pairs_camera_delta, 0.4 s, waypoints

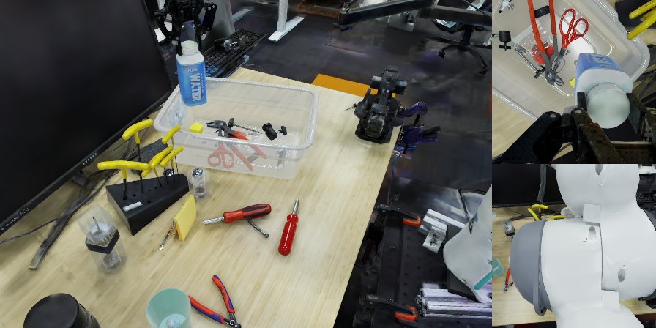R -129 -264 853, 1 73 69, -88 32 -34, 43. Camera 690, 0 -74 -67

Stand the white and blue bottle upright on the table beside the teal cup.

position x=+32 y=+103 z=-126 rotation rx=-1.3 ry=-0.1 rz=+0.1 grip=-40
